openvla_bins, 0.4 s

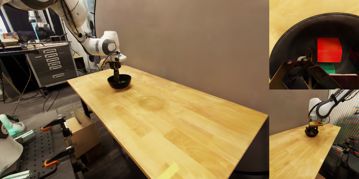R -121 -47 962, 7 88 46, -10 -45 89, 65. Camera 417, -6 -89 -45

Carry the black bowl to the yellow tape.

130 74 138 105 130 127 159
